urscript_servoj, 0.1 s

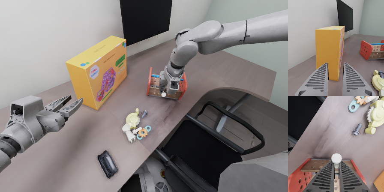R joints 71 -60 -137 -122 -21 12 59, 494 -236 138, 26 -5 -96, 24 97 2, 13. L joints 115 35 -31 -155 -42 22 -2, 417 211 216, 87 -34 -35, -37 -93 0, 46. Base. Head -12 48. Camera 48 11 625, 65 -19 -74, -19 -98 9
servoj([1.2338, -1.0559, -2.3894, -2.1247, -0.3594, 0.2095, 1.0383]) # right
rq_move(227) # right
servoj([2.0016, 0.6186, -0.5380, -2.6966, -0.7311, 0.3887, -0.0268]) # left
rq_move(156) # left
set_base([0.000, 0.000, 0.0000])
set_head([-0.2035, 0.8430])

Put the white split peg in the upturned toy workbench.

servoj([1.1911, -0.9598, -2.3394, -1.9022, -0.2463, 0.2521, 1.0459]) # right
rq_move(240) # right
rq_move(153) # left
set_base([0.000, 0.000, 0.0006])
set_head([-0.2031, 0.8407])
